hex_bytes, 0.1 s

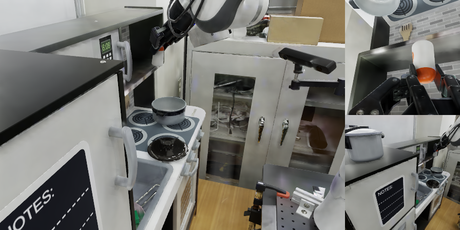R -41 183 765, -51 73 45, -67 -1 -74, 29. Camera 464, 0 46 89, 100 0 0

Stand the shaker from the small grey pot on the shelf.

7A682E8267D37EE7DFFFE
